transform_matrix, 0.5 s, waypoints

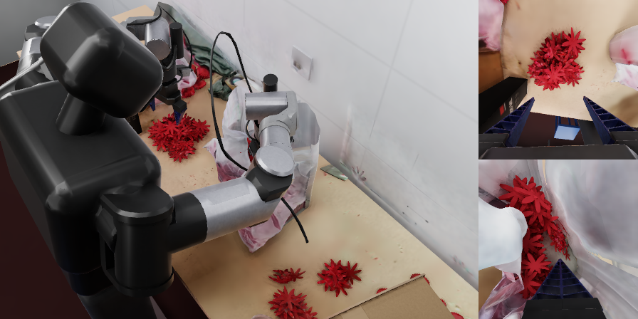R 497 24 127, 20 22 -95, 95 -28 14, 0. L 340 356 145, 0 0 -100, 25 -97 0, 103. Camera -114 -619 1141, 40 52 -75, 80 -61 0
right matrix: 0.232 0.951 0.204 0.497 0.936 -0.276 0.219 0.024 0.264 0.140 -0.954 0.127; gripper: 0.000
left matrix: 0.969 0.246 0.001 0.340 0.246 -0.969 -0.003 0.356 0.000 0.003 -1.000 0.145; gripper: 0.103

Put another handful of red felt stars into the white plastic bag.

right matrix: 0.231 0.952 0.202 0.497 0.937 -0.274 0.219 0.024 0.263 0.139 -0.955 0.127
left matrix: 0.970 0.245 -0.001 0.340 0.245 -0.970 -0.002 0.374 -0.002 0.002 -1.000 0.138
